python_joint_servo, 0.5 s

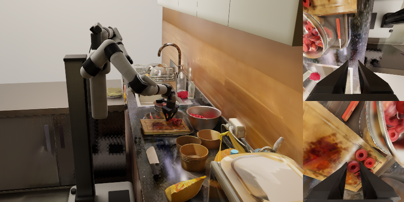R joints -44 33 -66 -96 -25 11 -67, 418 -24 65, -6 18 -98, 78 62 7, 32. L joints -73 72 -104 -143 11 58 -23, 232 173 159, 13 1 -99, -99 -1 -13, 24. Camera 61 -1807 846, 13 93 -34, 99 -14 0
right.servo_j([-0.774, 0.584, -1.155, -1.669, -0.438, 0.185, -1.161])
right.gripper.move(0.032)
left.servo_j([-1.281, 1.265, -1.816, -2.504, 0.198, 1.018, -0.408])
left.gripper.move(0.024)

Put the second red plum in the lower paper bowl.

right.servo_j([-0.813, 0.614, -1.156, -1.723, -0.410, 0.218, -1.189])
right.gripper.move(0.031)
